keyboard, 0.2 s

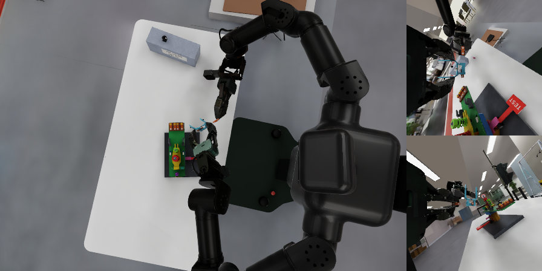R 71 995 187, -28 -3 -96, 46 87 -16, 9. L -5 989 145, -16 62 77, -81 36 -46, 57. Camera 1193, 1 99 11, 100 -1 0

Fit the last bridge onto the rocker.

R> a5 f2 s3 x9 L> x41
